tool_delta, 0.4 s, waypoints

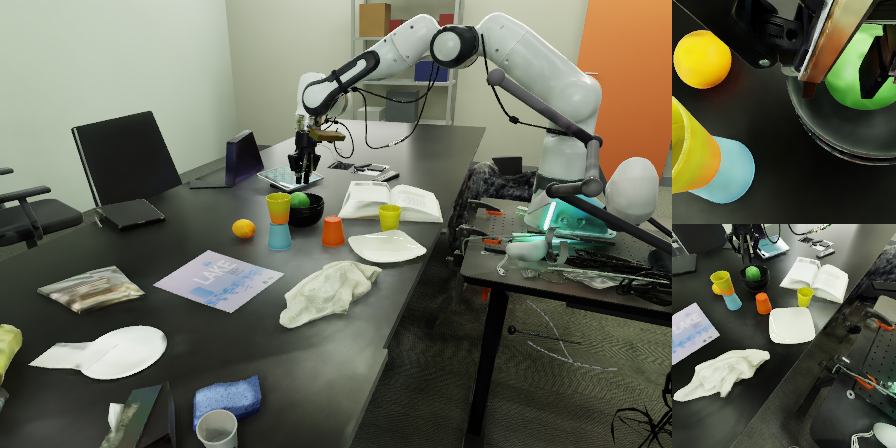R -118 435 1428, -12 98 -14, 65 18 74, 29. Camera 614, 0 38 92, 100 1 0

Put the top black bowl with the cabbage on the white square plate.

R517622518503507540499
